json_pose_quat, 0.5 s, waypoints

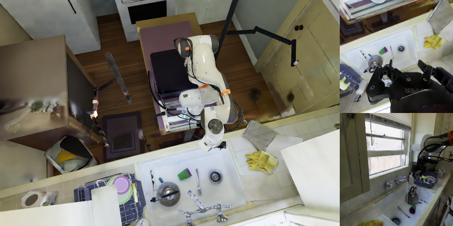R 327 4 352, 13 12 -98, 30 94 16, 88. Camera 508 -296 1552, -35 7 -93, 20 98 0
{"arm": {"position": [0.327, 0.004, 0.352], "rotation": [0.053, 0.158, 0.983, 0.072], "gripper": 0.088}}

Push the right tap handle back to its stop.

{"arm": {"position": [0.369, -0.032, 0.333], "rotation": [0.070, 0.165, 0.982, 0.057], "gripper": 0.067}}
